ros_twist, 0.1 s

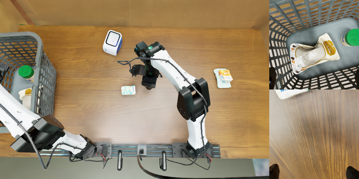R 339 -43 104, -9 -8 -99, 97 -25 -6, 75. L 222 558 339, 7 48 -87, 99 -17 -1, 97. Camera 11 48 914, 33 -1 -94, 1 -100 1

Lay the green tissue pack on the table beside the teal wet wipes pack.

right_twist: {linear: {x: -0.052, y: 0.224, z: -0.026}, angular: {x: 0.06, y: -0.11, z: 0.61}}
right_gripper: {position: 0.076}
left_twist: {linear: {x: 0.000, y: 0.000, z: 0.000}, angular: {x: 0.00, y: 0.00, z: 0.00}}
left_gripper: {position: 0.097}
